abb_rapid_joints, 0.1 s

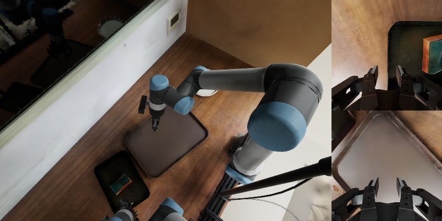R joints -182 -82 123 -126 -76 -32, 443 -70 117, -8 25 -97, 47 -85 -26, 34. L joints -186 -98 153 -152 -102 -74, 301 298 76, 9 -22 -97, 92 -36 17, 34. Camera 178 221 1065, 26 -37 -89, -82 -57 0
T_ROB_R: MoveAbsJ [-182.4,-81.5,122.6,-125.6,-75.9,-31.6], vmax, fine, tool0;
T_ROB_R: g_MoveTo 34.0;
T_ROB_L: MoveAbsJ [-185.8,-97.7,152.6,-151.5,-102.5,-73.8], vmax, fine, tool0;
T_ROB_L: g_MoveTo 34.0;

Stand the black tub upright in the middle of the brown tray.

T_ROB_R: MoveAbsJ [-173.5,-74.4,113.2,-123.9,-76.9,-30.9], vmax, fine, tool0;
T_ROB_R: g_MoveTo 34.1;
T_ROB_L: g_MoveTo 33.9;
